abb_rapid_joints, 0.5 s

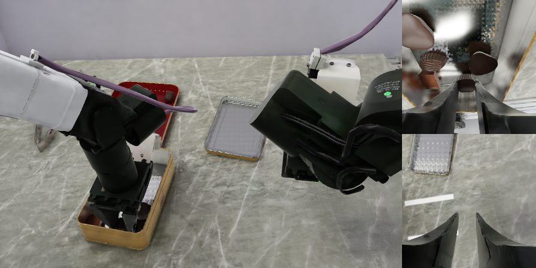R joints 60 70 43 -37 50 56, 214 -139 138, 81 -12 -58, -15 -99 1, 27. L joints -39 90 44 -38 -3 -27, 175 153 25, 10 -3 -99, -20 -98 1, 28. Camera -138 12 516, 73 2 -68, 0 -100 -2
T_ROB_R: MoveAbsJ [60.1,69.9,43.1,-37.0,49.7,56.5], vmax, fine, tool0;
T_ROB_R: g_MoveTo 26.9;
T_ROB_L: MoveAbsJ [-39.0,90.3,44.5,-38.4,-2.6,-27.5], vmax, fine, tool0;
T_ROB_L: g_MoveTo 27.9;

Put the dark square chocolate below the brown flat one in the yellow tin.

T_ROB_R: g_MoveTo 25.9;
T_ROB_L: MoveAbsJ [-39.2,91.8,47.4,-38.7,-3.2,-27.7], vmax, fine, tool0;
T_ROB_L: g_MoveTo 42.9;
